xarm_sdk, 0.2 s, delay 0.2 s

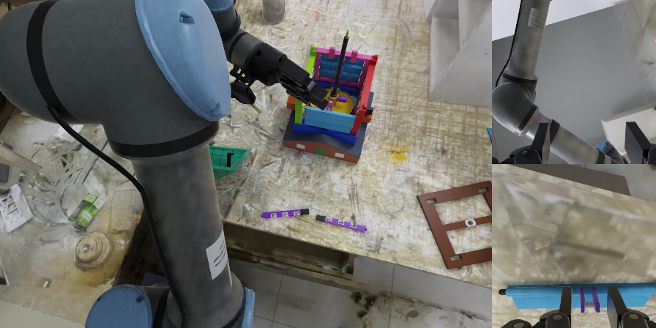R 622 -517 29, -15 56 -82, -97 -25 0, 26. L 477 13 326, -45 -89 -6, 27 -8 -96, 55. Camera 91 7 885, 36 21 -91, 23 -96 -13
right.set_servo_cartesian([621.9, -517.4, 29.0, 179.7, 35.2, -75.8])
right.set_gripper_position(256)
left.set_servo_cartesian([477.5, 13.5, 326.4, -93.4, 16.1, 152.0])
left.set_gripper_position(534)

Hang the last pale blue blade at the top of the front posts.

right.set_servo_cartesian([622.0, -515.5, 28.4, 179.7, 35.2, -75.5])
right.set_gripper_position(0)
left.set_servo_cartesian([477.5, 13.6, 326.4, -93.5, 16.0, 152.0])
left.set_gripper_position(535)
